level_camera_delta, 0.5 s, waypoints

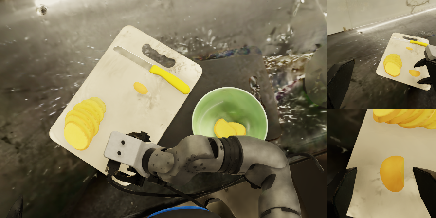R -90 823 116, -66 72 21, 31 0 95, 64. L -253 607 27, 27 30 92, 96 -5 -26, 82. Camera 842, 0 97 25, 100 0 0

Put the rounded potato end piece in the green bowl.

R494508480499501500483 L500500500
